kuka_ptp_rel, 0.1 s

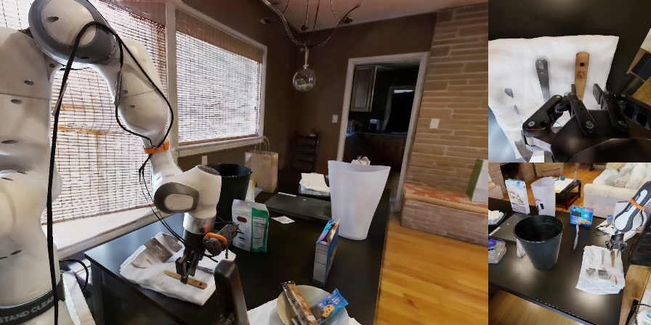R joints -25 7 15 -157 13 155 -134, 350 -43 41, -11 15 -98, -92 -39 4, 37. Camera 6 -610 534, 69 69 -20, 71 -70 3

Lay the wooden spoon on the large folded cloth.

PTP_REL {A1 -0.05, A2 -1.27, A3 0.12, A4 -0.06, A5 0.20, A6 -1.22, A7 -0.04}
GRIP(36.5)
